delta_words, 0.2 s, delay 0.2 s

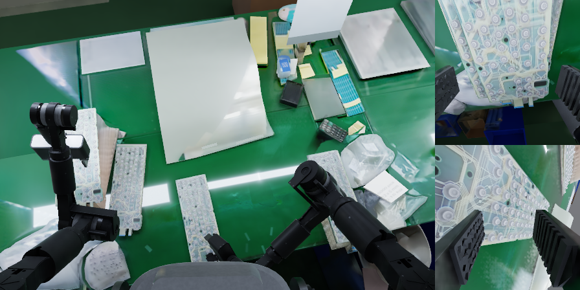R -13 1398 305, -49 64 59, -41 -77 50, 39. L -452 1130 495, -2 100 -4, 100 2 1, 80. Camera 1454, 1 90 44, 100 -1 0

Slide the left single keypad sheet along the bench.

R right 2 down 19 near 2 cw 3 open 1 L right 0 tipaway 0
